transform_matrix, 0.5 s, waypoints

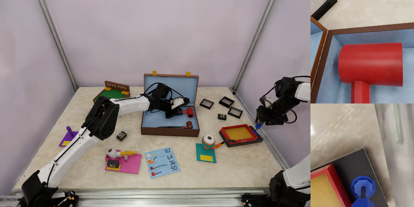R 316 -488 106, 27 -4 -96, -19 -98 -1, 41. L 452 -125 42, 21 -80 -57, -96 -7 -26, 14. Camera -172 28 638, 76 -1 -65, -1 -100 1
right matrix: 0.945 -0.186 0.270 0.316 -0.182 -0.982 -0.040 -0.488 0.273 -0.012 -0.962 0.106; gripper: 0.041
left matrix: -0.172 -0.963 0.208 0.452 -0.599 -0.065 -0.798 -0.125 0.782 -0.262 -0.566 0.042; gripper: 0.014

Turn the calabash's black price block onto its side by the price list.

right matrix: 0.966 -0.001 0.260 0.317 -0.003 -1.000 0.005 -0.477 0.260 -0.005 -0.966 0.174; gripper: 0.047
left matrix: -0.048 -0.975 0.218 0.444 -0.555 -0.155 -0.817 -0.071 0.830 -0.160 -0.534 0.115; gripper: 0.000
